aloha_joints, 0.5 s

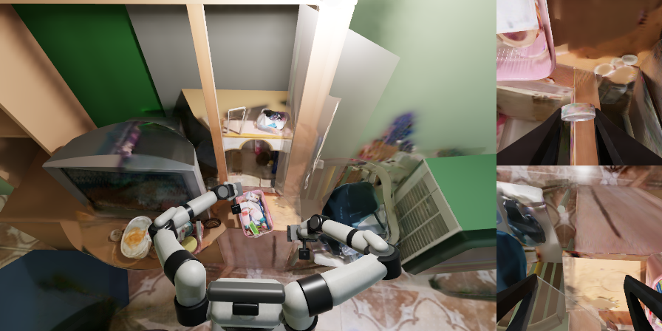R joints -81 62 -104 -107 -58 -28 -33, 324 -216 119, 15 1 -99, -1 100 1, 79. L joints -52 31 -64 -85 -66 -16 -65, 544 117 108, 42 19 -89, -33 94 5, 29. Camera -108 -20 1325, 56 4 -83, 4 -100 -1
[-0.905, 0.544, -1.120, -1.491, -1.149, -0.276, -1.127, 0.33, -1.405, 1.076, -1.812, -1.867, -1.011, -0.484, -0.578, 0.88]

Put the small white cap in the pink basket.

[-0.889, 0.407, -1.050, -1.373, -1.019, -0.386, -1.175, 0.22, -1.405, 1.076, -1.812, -1.867, -1.011, -0.484, -0.578, 0.89]
